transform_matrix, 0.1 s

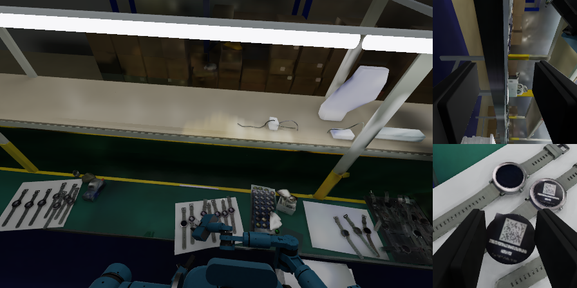R 410 196 83, 28 60 -75, 91 -42 0, 32. L 262 187 2, 90 -43 -1, 1 0 100, 37. Camera -73 59 1272, 70 5 -71, 9 -100 3
right matrix: 0.314 0.908 0.277 0.410 0.685 -0.419 0.596 0.196 0.658 0.003 -0.753 0.083; gripper: 0.032
left matrix: 0.426 0.006 0.905 0.262 0.905 0.000 -0.426 0.187 -0.002 1.000 -0.005 0.002; gripper: 0.037

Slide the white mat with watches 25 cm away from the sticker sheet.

right matrix: 0.307 0.911 0.274 0.402 0.682 -0.412 0.604 0.217 0.664 0.002 -0.748 0.083; gripper: 0.021
left matrix: 0.426 0.001 0.905 0.264 0.905 -0.003 -0.426 0.187 0.002 1.000 -0.002 0.002; gripper: 0.036
